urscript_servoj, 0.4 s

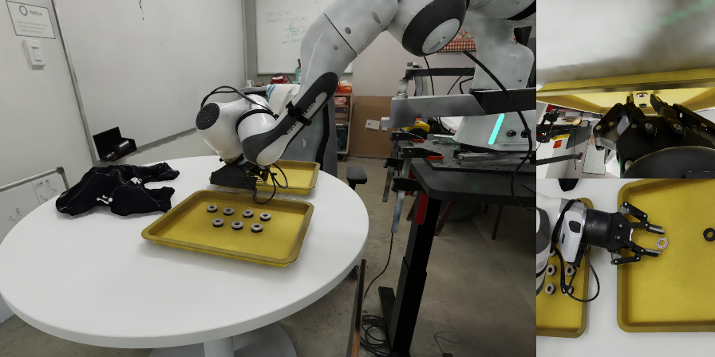R joints 43 84 -39 -67 3 115 125, 630 35 17, -15 -71 -69, 98 -20 -1, 39. Camera 403 872 342, 21 -91 -36, -97 -22 -1
servoj([0.7439, 1.4607, -0.6752, -1.1620, 0.0598, 1.9997, 2.1895])
rq_move(138)

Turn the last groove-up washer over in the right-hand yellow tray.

servoj([0.7412, 1.4700, -0.6761, -1.1537, 0.0550, 2.0069, 2.1918])
rq_move(140)
